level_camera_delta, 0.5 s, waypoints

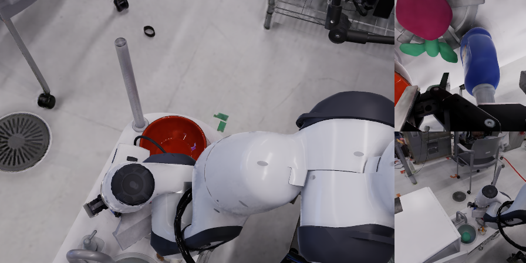R -183 1126 447, -23 92 32, -83 -1 -56, 87. Camera 1212, 0 88 47, 100 0 0

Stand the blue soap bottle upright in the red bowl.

R500510504499500498456
